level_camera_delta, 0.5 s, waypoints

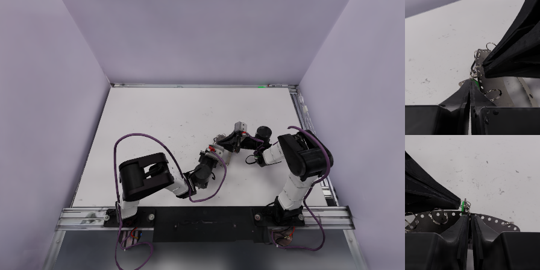R 81 753 410, -99 4 16, 16 -1 99, 2. L 46 753 390, 31 3 95, 94 17 -31, 2. Camera 854, 0 86 52, 100 0 0

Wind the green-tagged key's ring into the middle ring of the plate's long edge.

R495506493488499498498 L500501499500500500498
